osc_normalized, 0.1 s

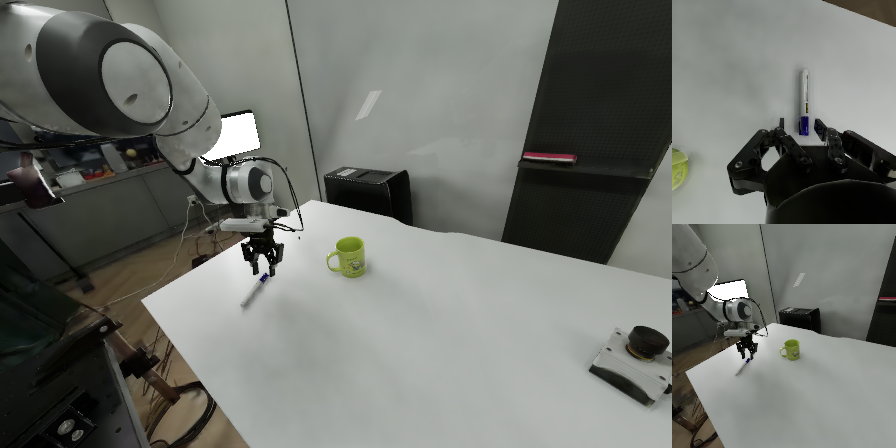R 507 343 34, -36 -16 -92, -38 93 -1, 57. Camera 238 -251 508, 63 60 -49, 62 -77 -14

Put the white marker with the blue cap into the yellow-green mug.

[0.000, 0.000, -0.020, 0.000, 0.000, 0.000, -0.28]
